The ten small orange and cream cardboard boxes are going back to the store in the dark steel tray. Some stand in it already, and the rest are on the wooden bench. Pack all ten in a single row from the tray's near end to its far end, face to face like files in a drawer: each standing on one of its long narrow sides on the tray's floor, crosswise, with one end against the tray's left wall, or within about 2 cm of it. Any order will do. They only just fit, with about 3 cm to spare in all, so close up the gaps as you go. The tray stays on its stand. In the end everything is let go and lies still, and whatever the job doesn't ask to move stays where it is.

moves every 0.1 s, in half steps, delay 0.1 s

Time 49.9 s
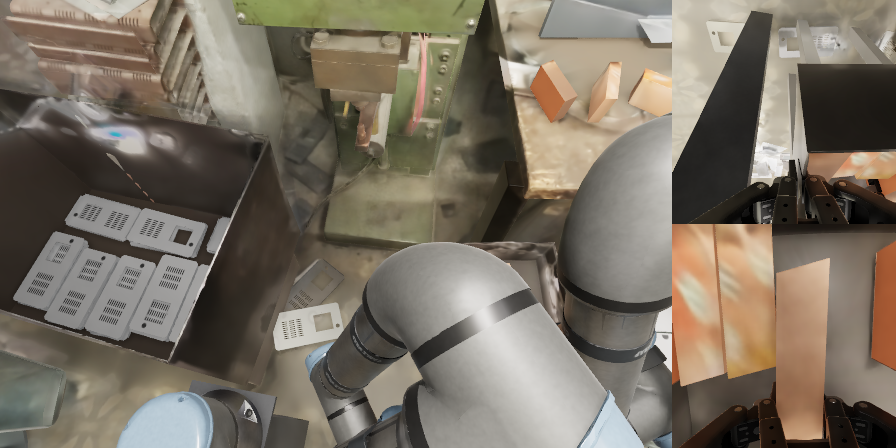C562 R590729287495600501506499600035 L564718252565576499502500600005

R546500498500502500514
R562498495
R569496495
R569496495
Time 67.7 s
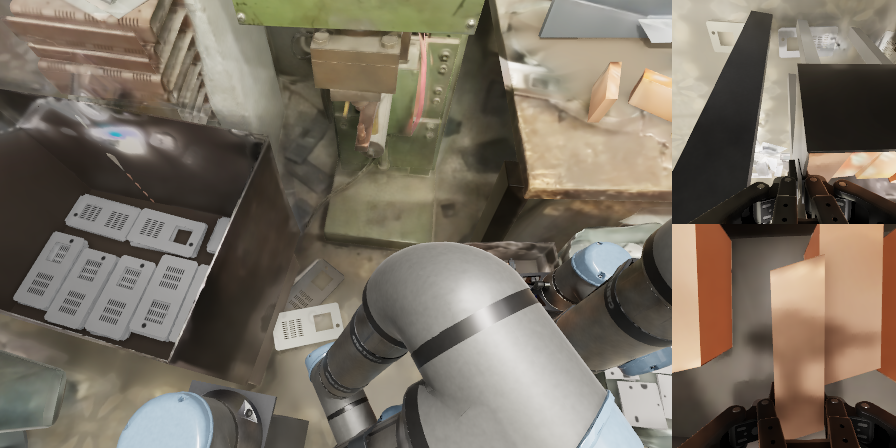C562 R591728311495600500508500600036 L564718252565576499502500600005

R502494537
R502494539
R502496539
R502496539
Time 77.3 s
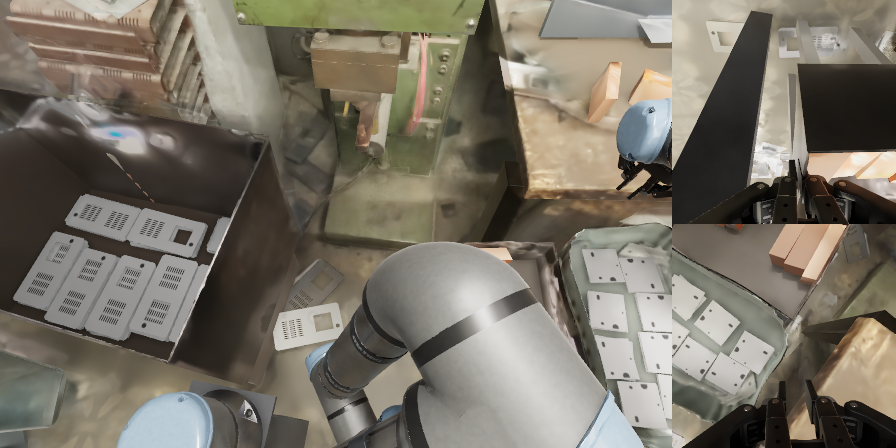C562 R631669358497600500446499584022 L564718252565576499502500600005

R678492639500428498511
R678492639500428498513
R678492639500428498512
R676492639498428498513
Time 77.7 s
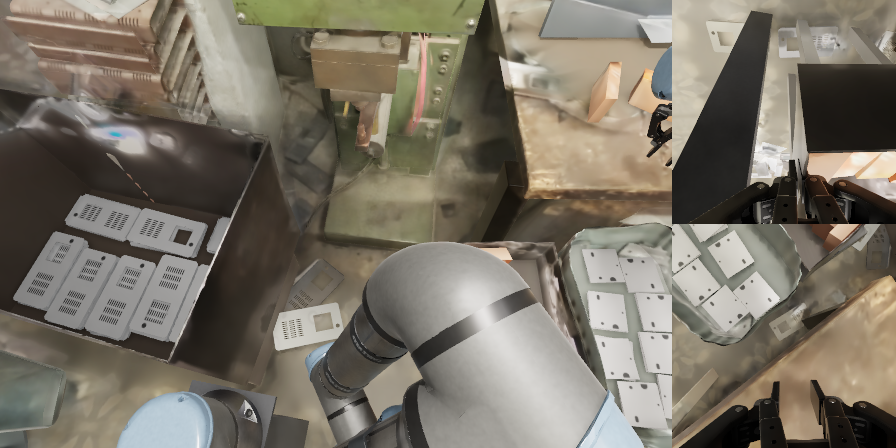C562 R652667375498600500423499564033 L564718252565576499502500600005

R677492637499428496512
R671496634499430496512
R668500629500432498511
R637520602500446498507
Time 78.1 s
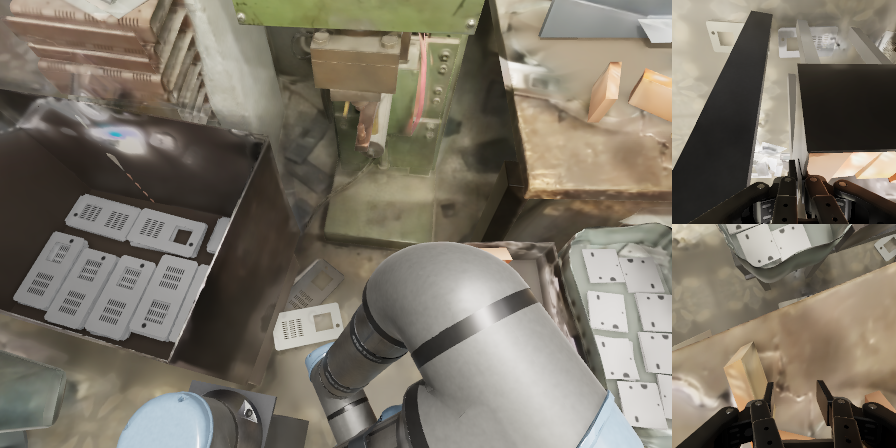C562 R672666393499600499407500538045 L564718252565576499502500600005

R608538577500458498506
R570538546500474500500
R544532524498484500500
R526522510498492500500
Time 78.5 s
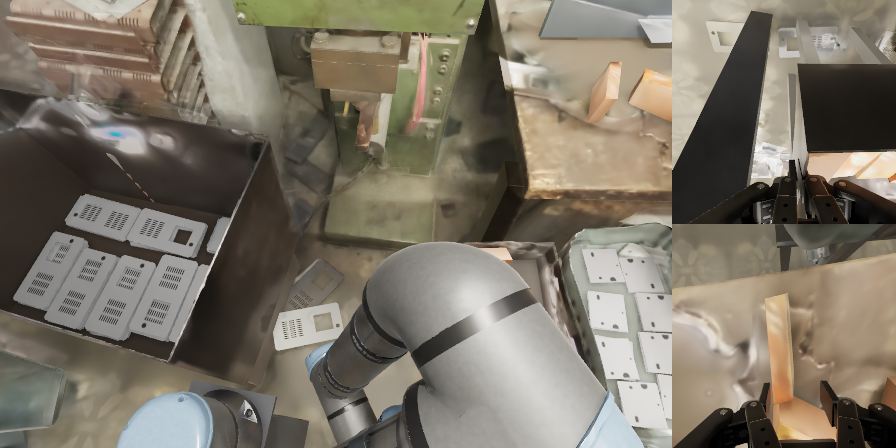C562 R685668404500600500402500520051 L564718252565576499502500600005

R516514501
R511510498
R509508496
R507506495
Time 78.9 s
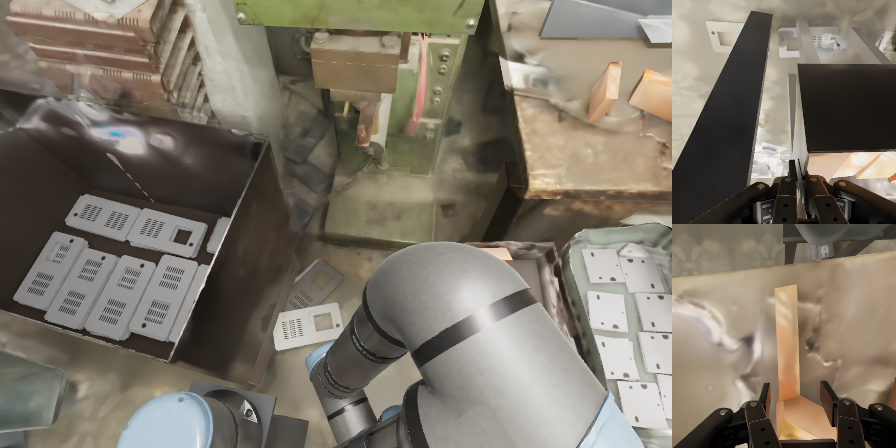C562 R687670405500600500401500517051 L564718252565576499502500600005

R505504497
hold
hold
hold
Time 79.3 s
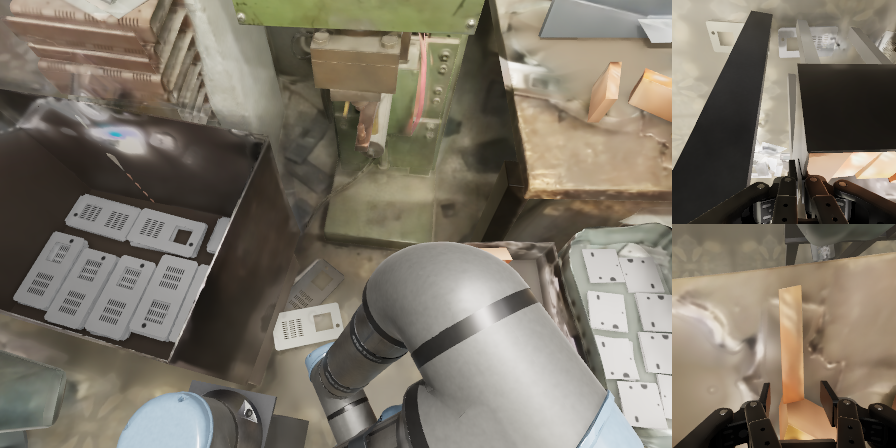C562 R688670405500600499401500517051 L564718252565576499502500600005

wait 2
R500514502
R501530504
R501552504
R501572504
R500576502
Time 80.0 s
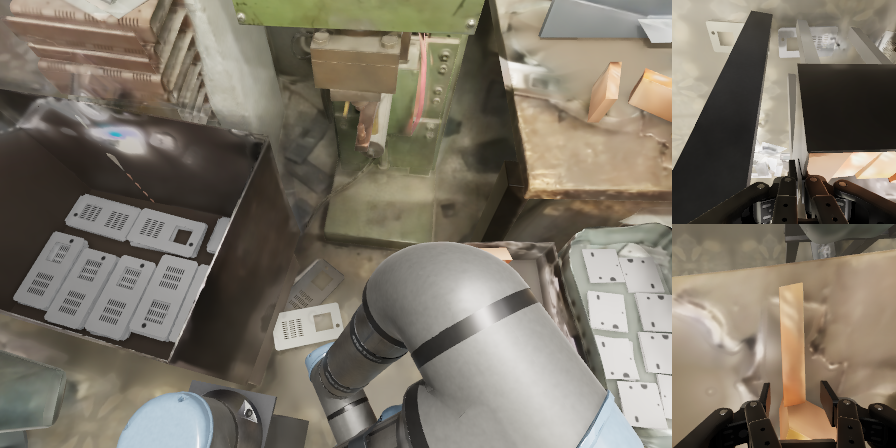C562 R688673405500600499401500517051 L564718252565576499502500600005

R500576502
R500558500
R500540500
R500522500500498500460
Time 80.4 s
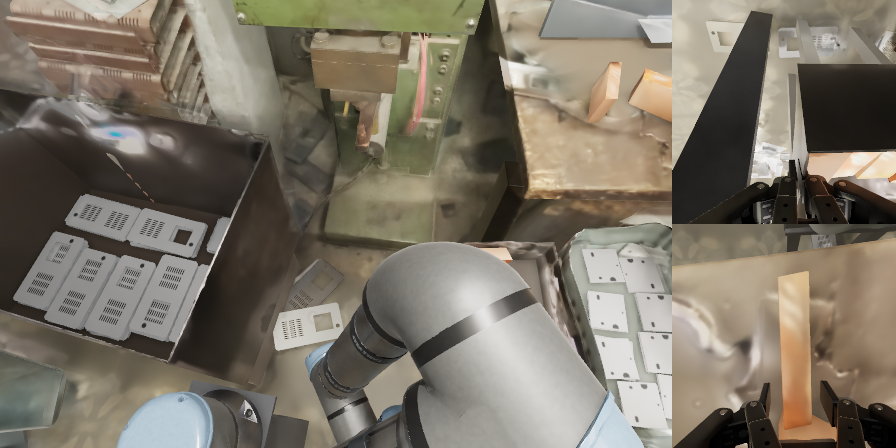C562 R688681405500600499401500517051 L564718252565576499502500600005

R500510500500498500460
R500504500500498500460
R500500500
R500498500500500500462
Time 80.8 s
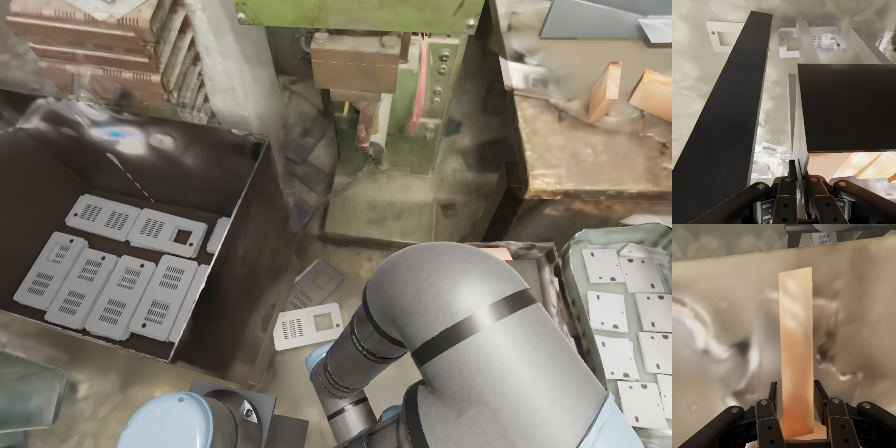C562 R688683405500600499401500516033 L564718252565576499502500600005

R500496500500500500473
R500478500500500500473
R500458500500500500473
R500428500
